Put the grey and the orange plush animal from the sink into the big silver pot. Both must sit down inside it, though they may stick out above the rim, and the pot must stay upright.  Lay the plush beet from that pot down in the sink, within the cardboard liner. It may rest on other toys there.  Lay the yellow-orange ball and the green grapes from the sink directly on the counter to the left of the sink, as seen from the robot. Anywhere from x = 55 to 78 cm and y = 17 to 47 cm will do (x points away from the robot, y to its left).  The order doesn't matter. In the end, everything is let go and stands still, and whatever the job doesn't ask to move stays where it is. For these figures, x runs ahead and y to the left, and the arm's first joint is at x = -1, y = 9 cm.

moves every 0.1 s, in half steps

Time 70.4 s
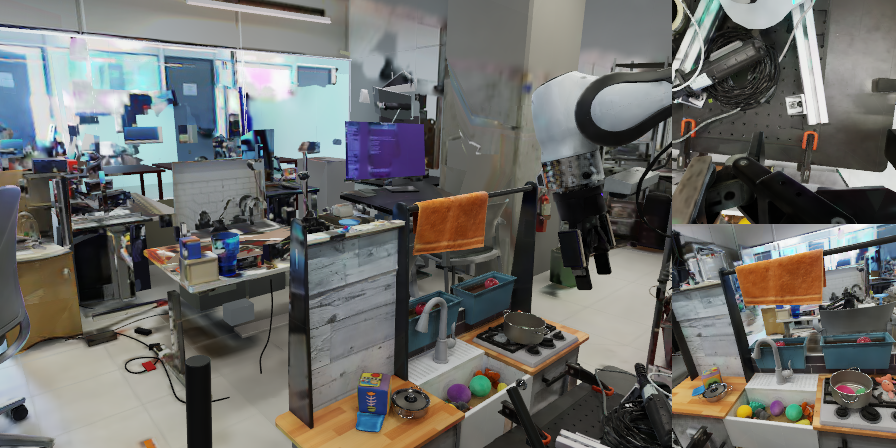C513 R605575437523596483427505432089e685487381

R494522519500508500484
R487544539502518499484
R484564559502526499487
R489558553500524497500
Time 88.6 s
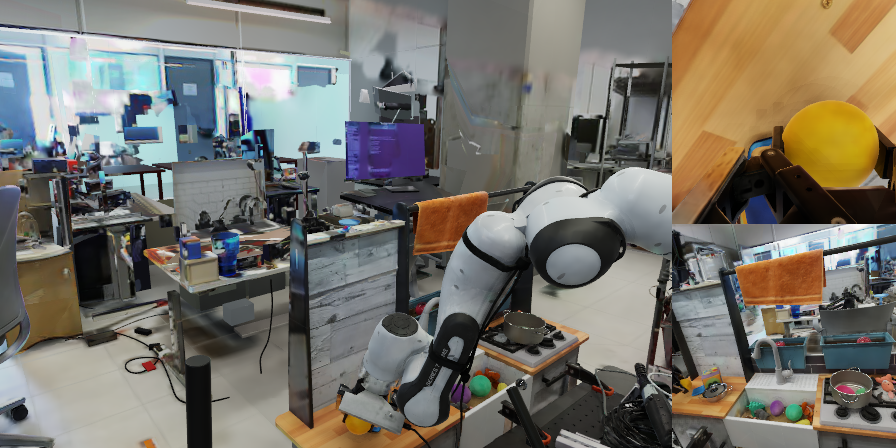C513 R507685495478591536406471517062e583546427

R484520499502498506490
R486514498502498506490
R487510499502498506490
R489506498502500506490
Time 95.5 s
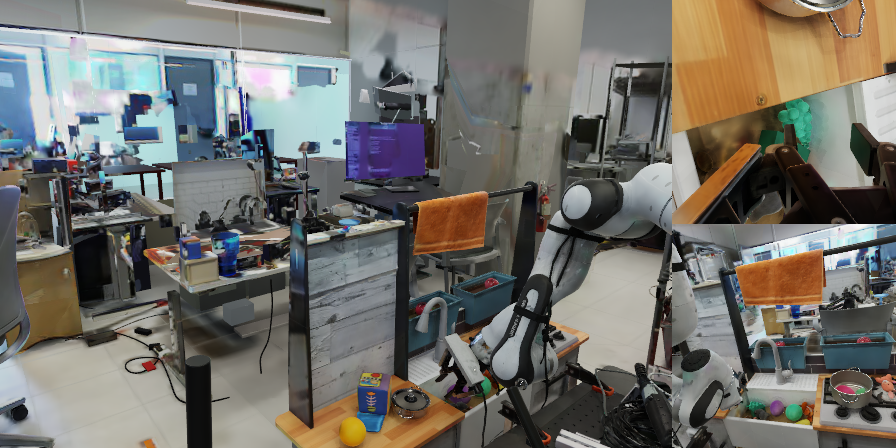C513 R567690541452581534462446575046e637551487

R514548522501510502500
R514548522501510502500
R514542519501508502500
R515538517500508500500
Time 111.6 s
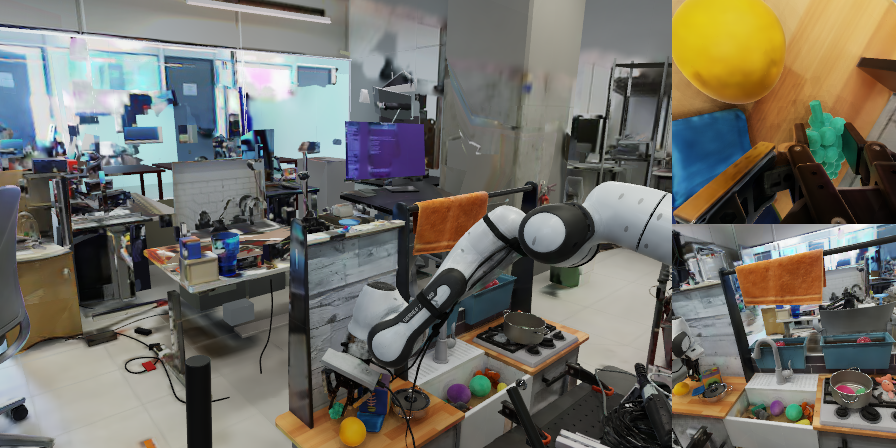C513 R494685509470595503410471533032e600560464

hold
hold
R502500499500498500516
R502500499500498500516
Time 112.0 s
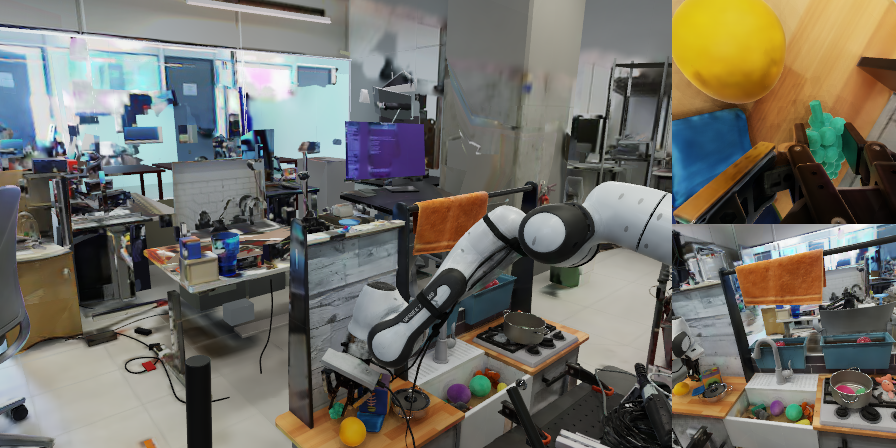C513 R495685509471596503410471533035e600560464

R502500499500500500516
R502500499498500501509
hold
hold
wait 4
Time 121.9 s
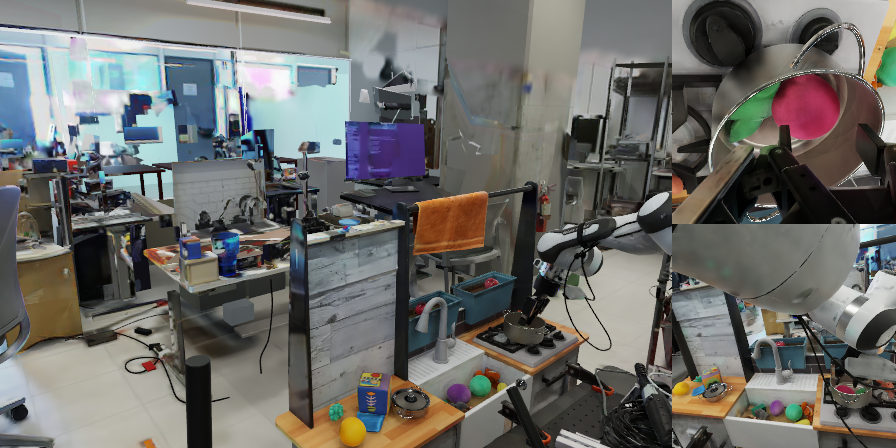C513 R646671602461592503434474429053e681566489

R487542509
R495534511
R497528510
R499526508
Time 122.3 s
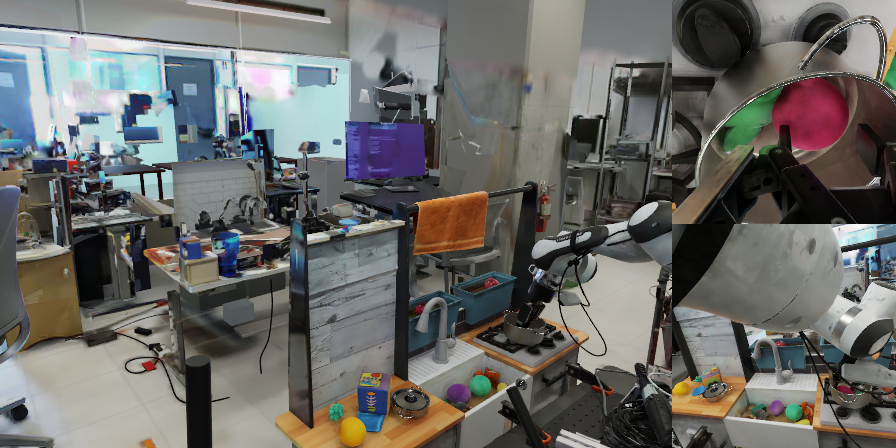C513 R644675603462592503435475428053e677571489

R499524506
R498526504
R500520503e474516502
R500518503e474516502
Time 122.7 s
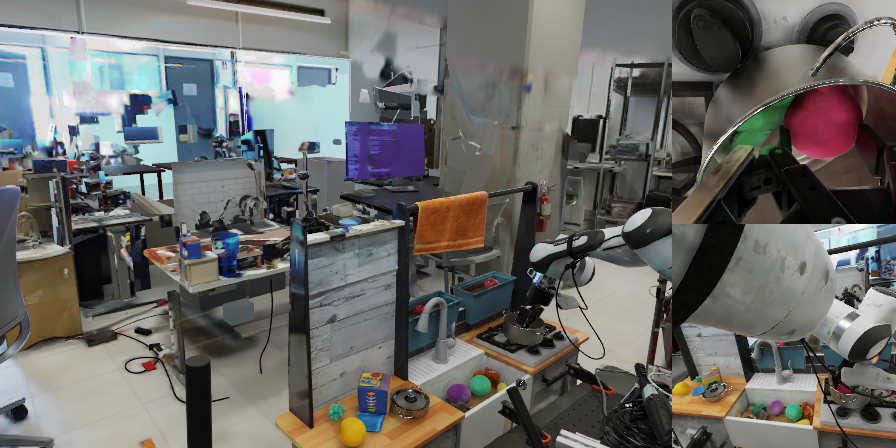C513 R643678603462592503435475428053e674574489

R498516504
R498512504
R500510503
R503510500
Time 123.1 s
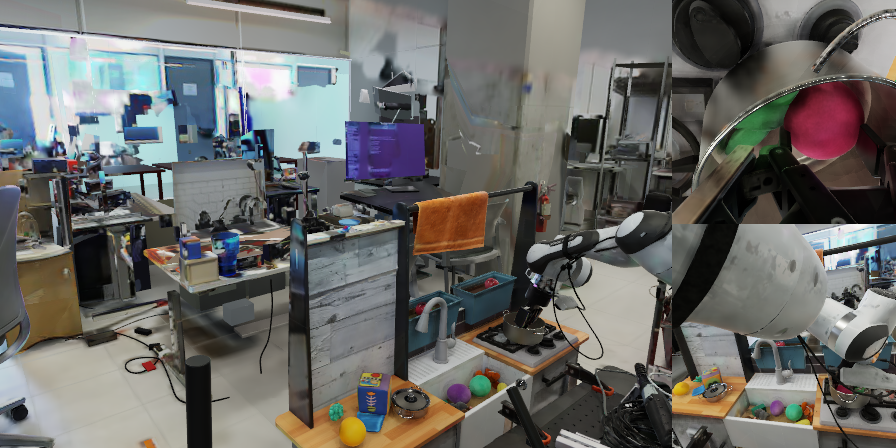C513 R643679604463593503435476428053e672575489

R504508499
R504508499
R502506499
R502504499
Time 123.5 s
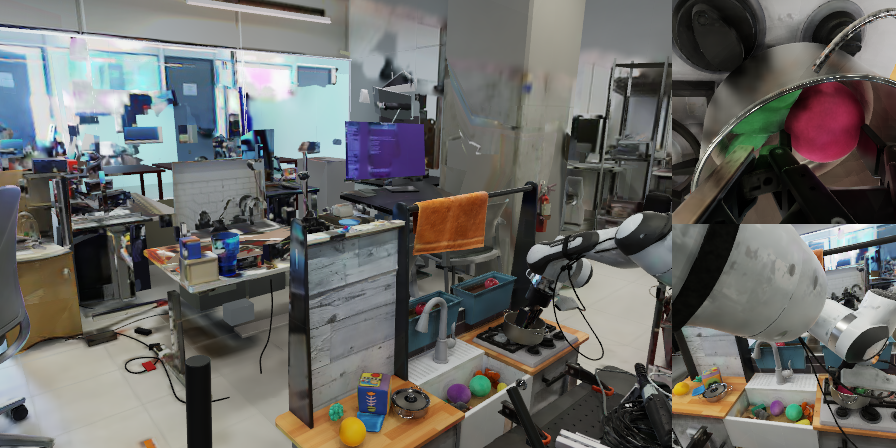C513 R643679604463593504435476428053e671576489

R500504497
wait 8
R499502498500500500491
R499500498500500500491
R498500501496516498494
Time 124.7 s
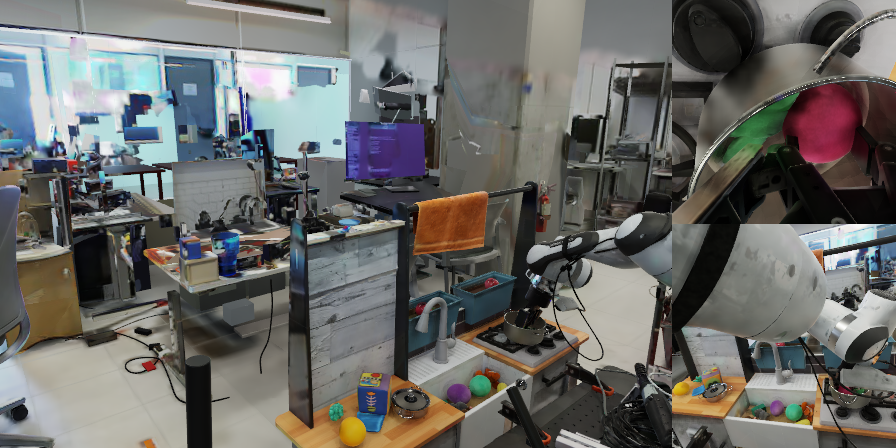C513 R643680604463593503434476429044e671576489

R499500506493530498500
R498498507489544495500
R496496508489550495500
R496496508488552494500
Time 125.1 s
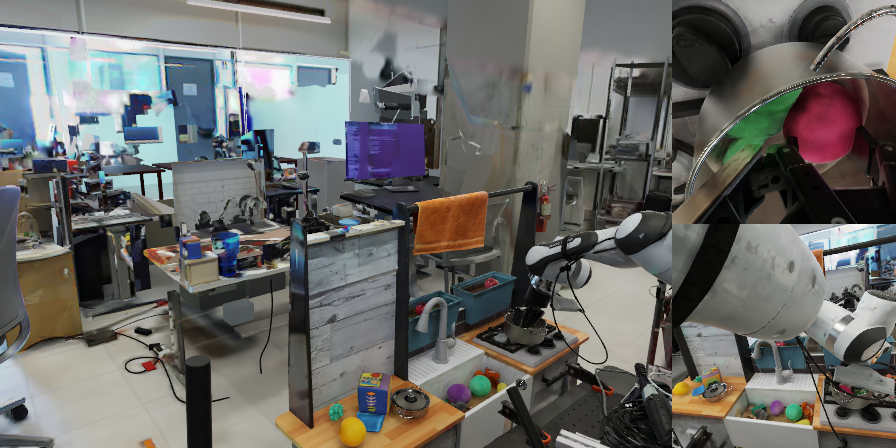C513 R643680605464593506422473444045e671575490

R498494507488552494500
R498494507488554494500
R499494506488554497500
R499494506488554497500
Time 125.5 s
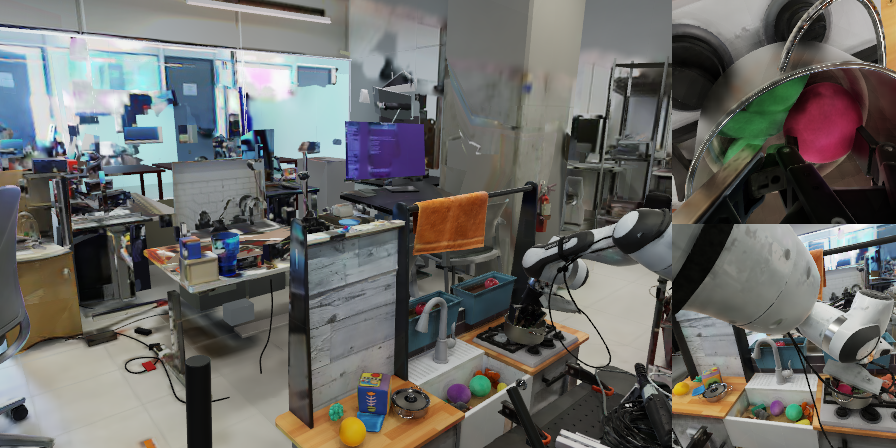C513 R643680607468594510410472467045e670573490

R501494504489554498500e485466506
R501494504489554498500e485464506
R502494503489554495500
R502494503489554495500
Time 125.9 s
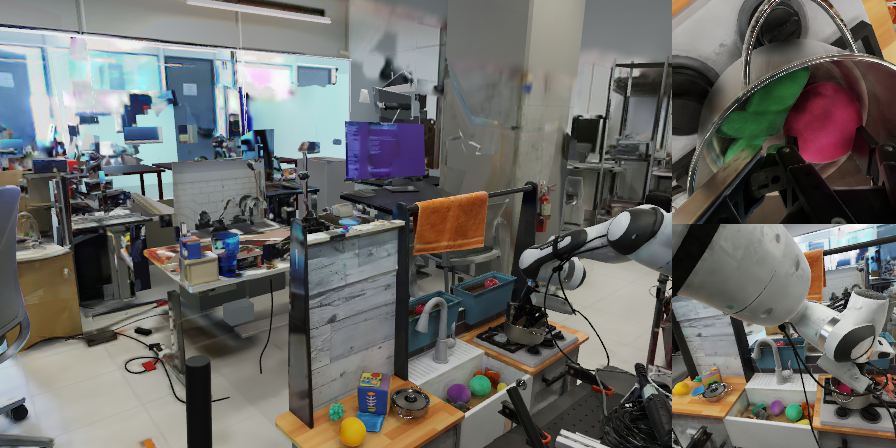C513 R643680608471595513404472493045e668571491

R501494502489554498500
R501494502490554500500
R501494502491554502500
R500494500491554502500
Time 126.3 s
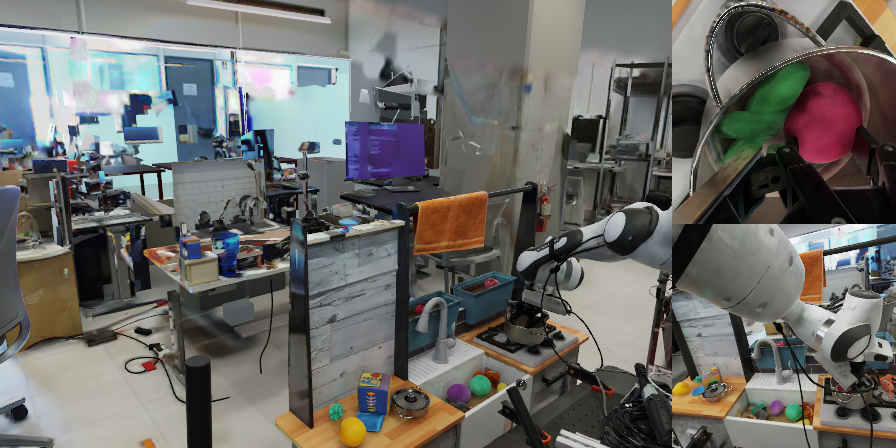C513 R644680610475595517406472520045e667569491

R502494499491554502500
R498494497493540500508
R495494494496524501508
R493494490497512500506
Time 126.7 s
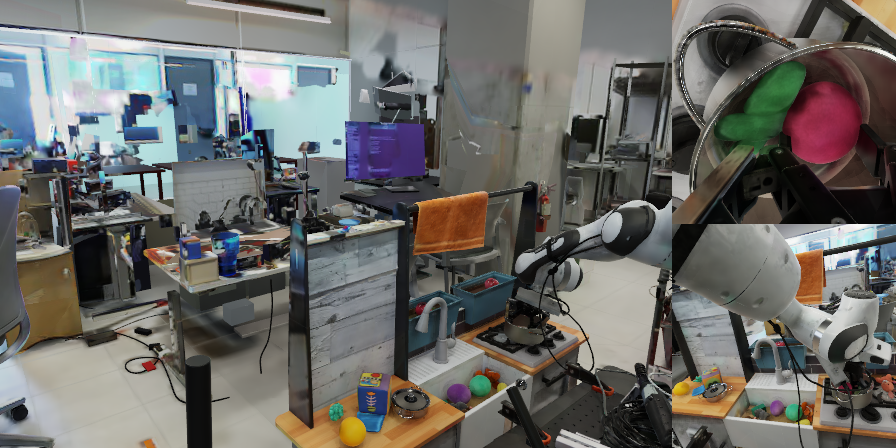C513 R645680611477596519411472537053e666568491

R493492490497506500500
R493492490
R493492490
R491492492
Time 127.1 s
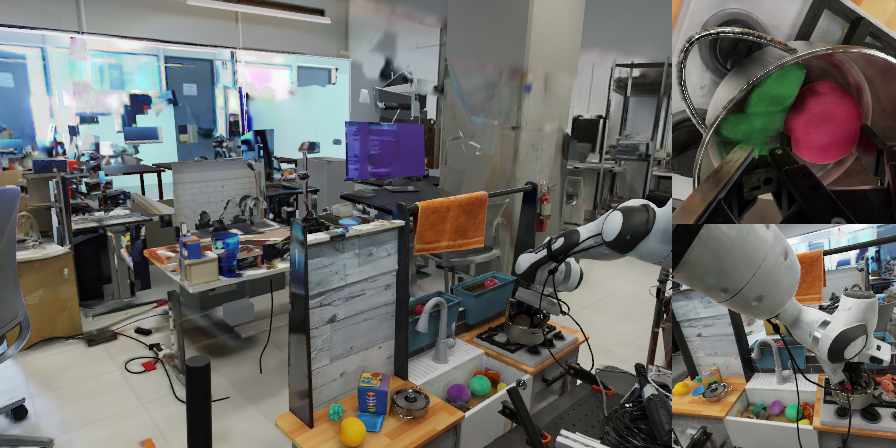C513 R645680610478596519412472539053e666567491

R491492494
R492492499
R495492504
R498492507
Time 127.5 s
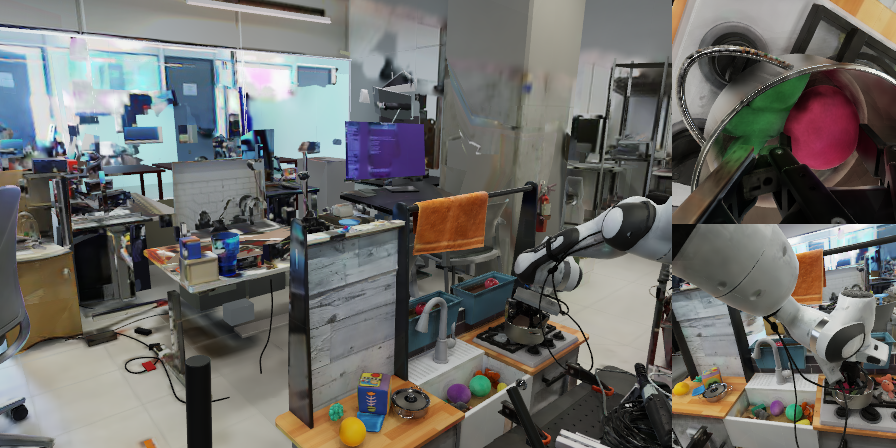C513 R644680609478596518412473539053e666565491

R500494507
R501496504
R501498504
hold
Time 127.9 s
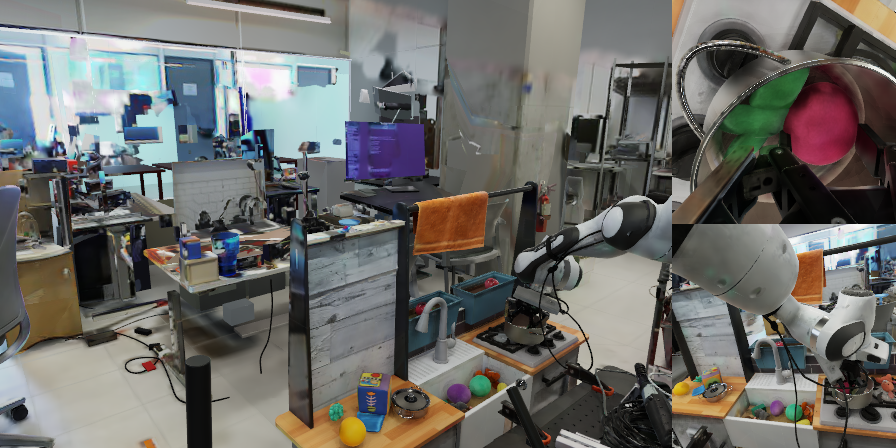C513 R644679609478596518412473539053e666565491

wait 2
R500502503502484499500
R500504503503470498500
R498508504505454496500
R497510502506448498500
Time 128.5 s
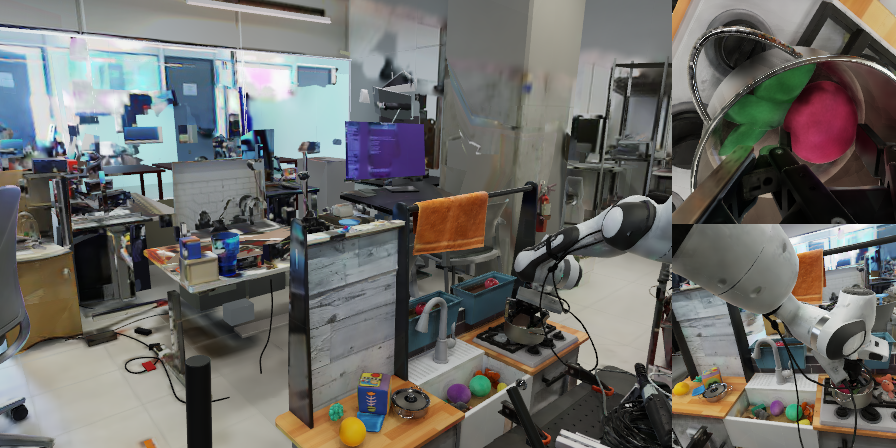C513 R644679609478596517407474527053e666566491

R498516504506444498500
R501520504507444500500
R506520505506458501500
R509518506504474502500
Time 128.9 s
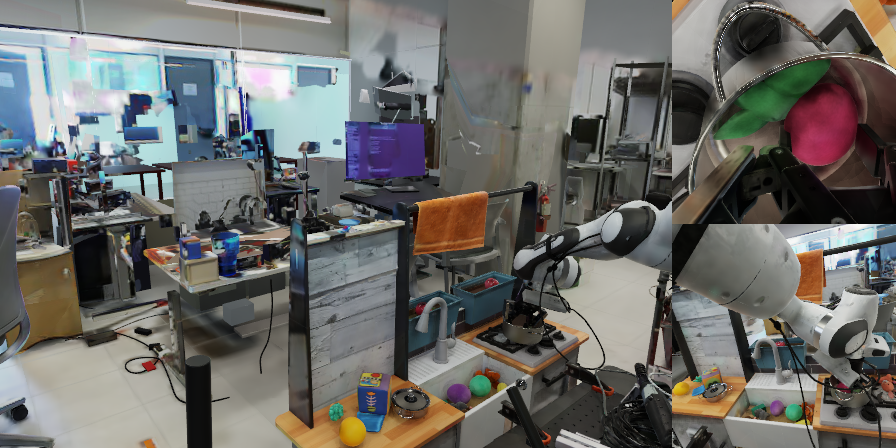C513 R642679609475596514403475504053e665569491

R511516505501486502500
R510512503501492502500
R510510503
R508510501
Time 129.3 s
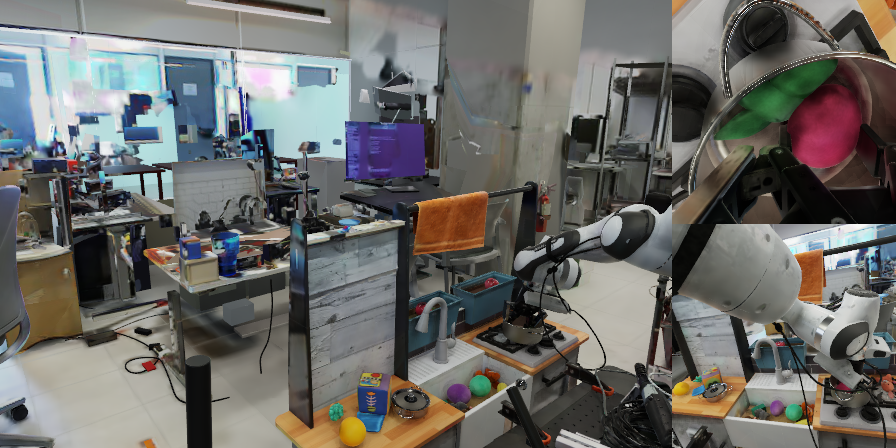C513 R642680609475596513403475500053e665572491

R510508503
R511506505
R511508505
R507508502
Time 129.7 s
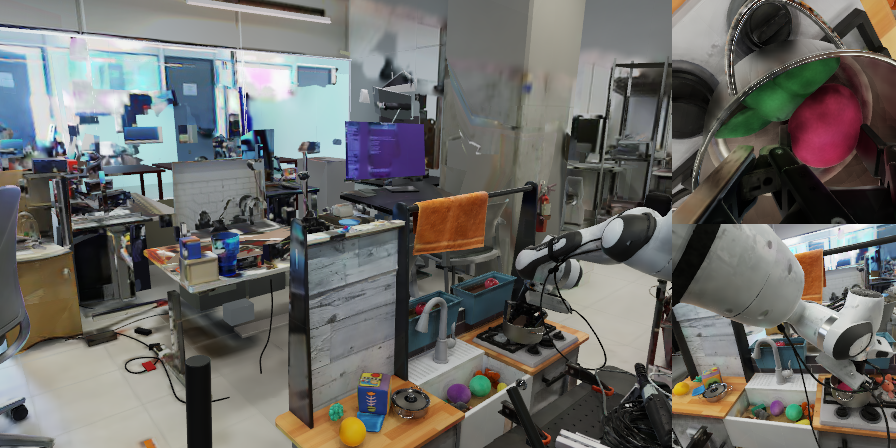C513 R643680610473595513404473499053e666573490

R506508501
R504508499
R503508498
R503508498
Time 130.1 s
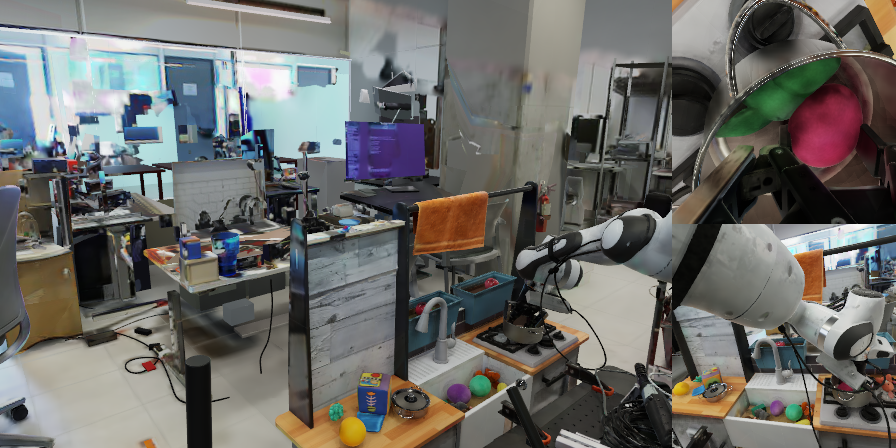C513 R643680610473595514404473499053e665574490

R502508496
R502508496
R502508496
R502508496
R502508496
R502508496
R503508498500500493500
R503508498499502488500
R503508498499502488500
R503508498498504491500
R503506498500504493460
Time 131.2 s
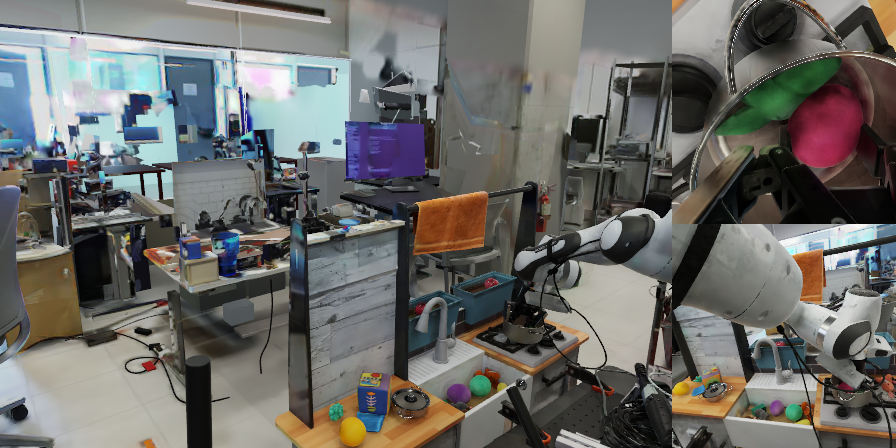C513 R643680610476596514403476498051e665574490

R503506498498504494460
R502506496498504494460
R494506495498504497460
R494506495498504497461
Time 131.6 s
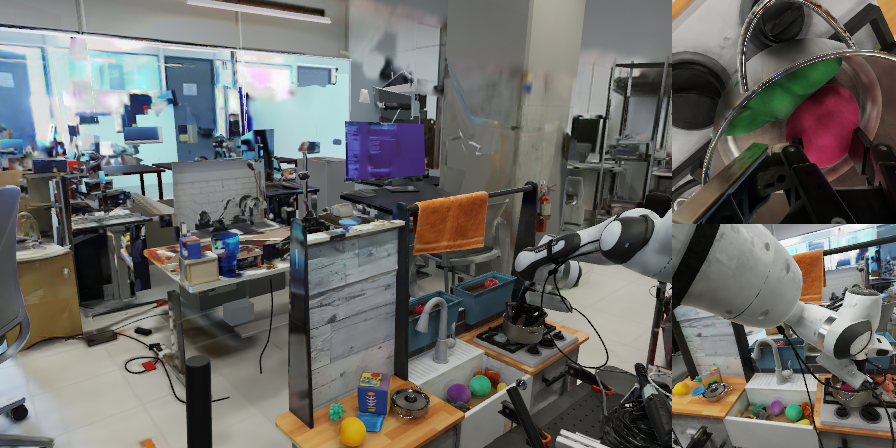C513 R644680610477596514403477498039e665574490

R494506495498504497461
R494506495
R494506495
R494506495
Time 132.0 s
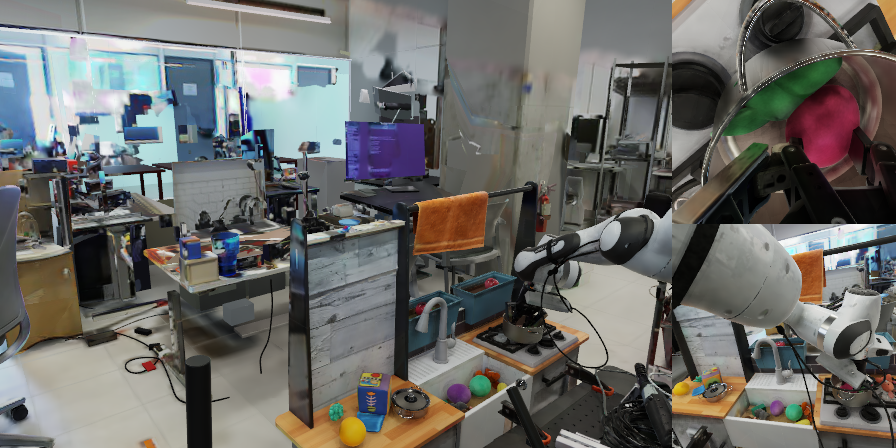C513 R644680610478596514403478498039e665574490

R494506495
R494494495
R495484494
R495472494
R495458494
R495458494
R499460496
R502462499
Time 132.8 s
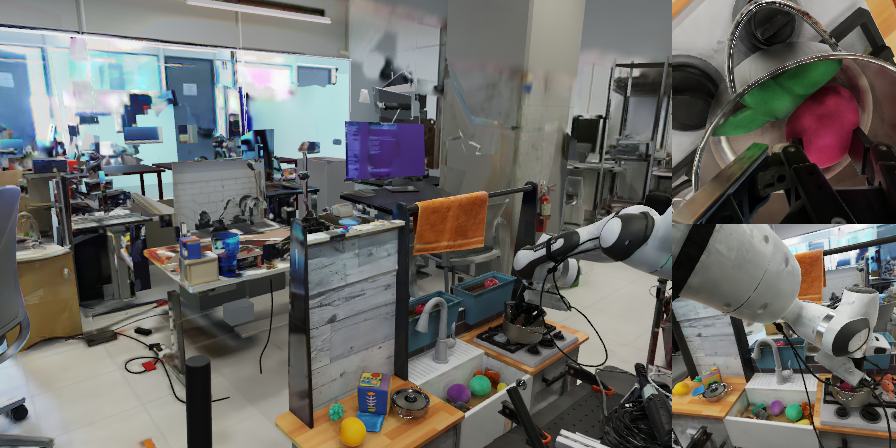C513 R643679610478597513403478498039e665572490

R504466499
R504468499
R504468499
R502472496
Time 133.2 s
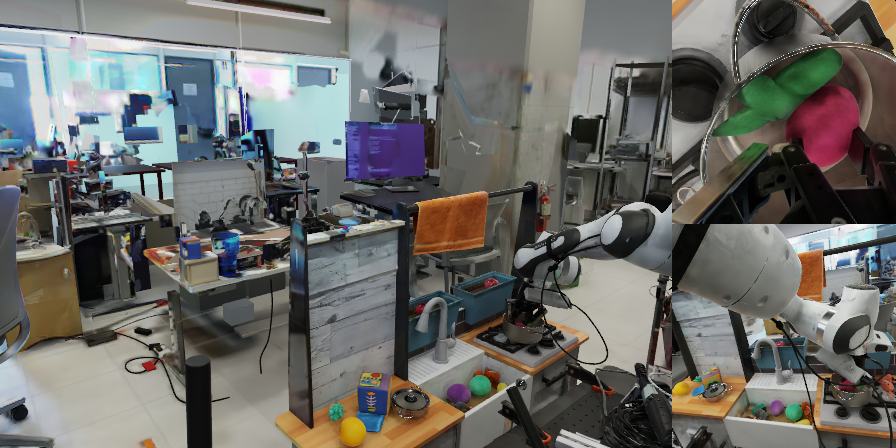C513 R645677611479597514402478500039e665570491

R497480490
R492494486
R490508483
R489516485
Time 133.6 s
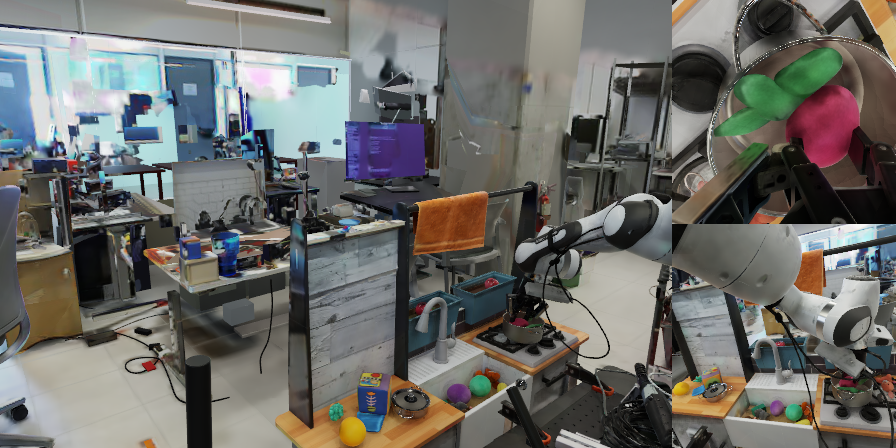C513 R645674610479597514402479500039e666566491

R491516492
R496508498
R498502504
R499498506
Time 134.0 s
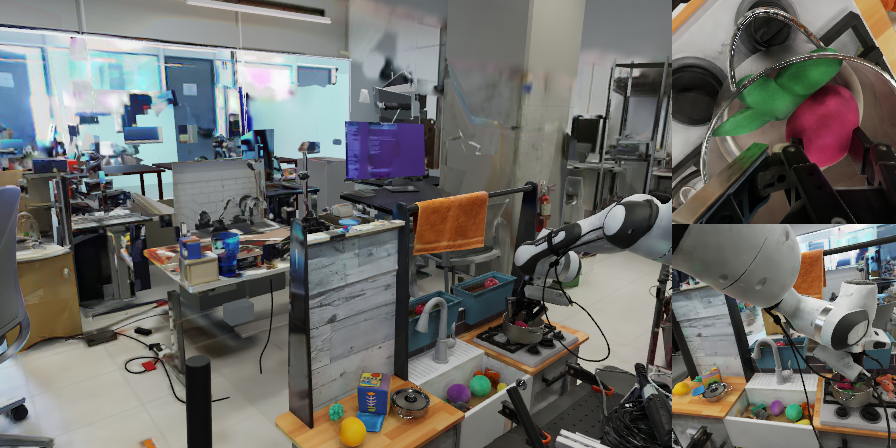C513 R644675609479597513402479500039e666565491

R499498506
R499498506
R499498506
R499498506
R499500506
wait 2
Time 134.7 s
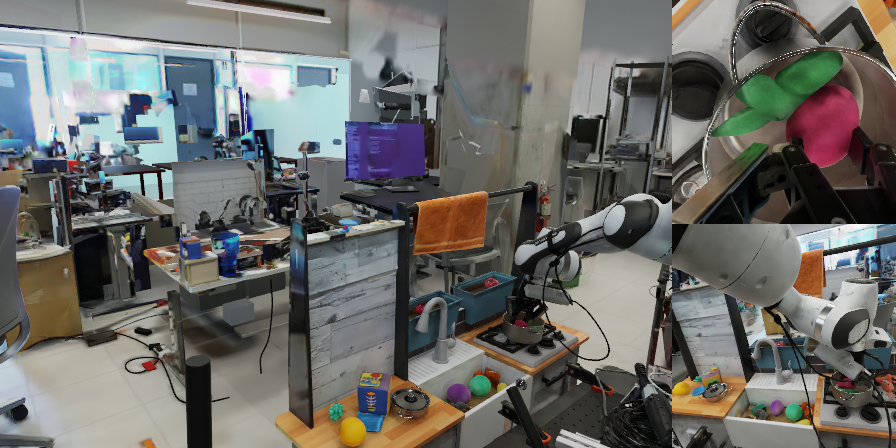C513 R644675610479597513402479500039e666565491

R497504500
R497504500
R497506500
R501464502
R504424505
R492392489499490498490
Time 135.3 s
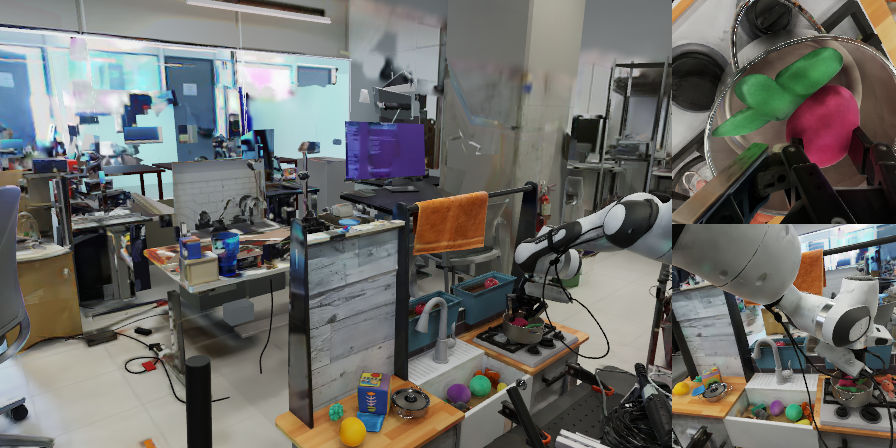C513 R644671611479597515402479500039e666563491

R479372468496480495490
R460402432493464490490
R451438407491452484490
R448482389491446482490
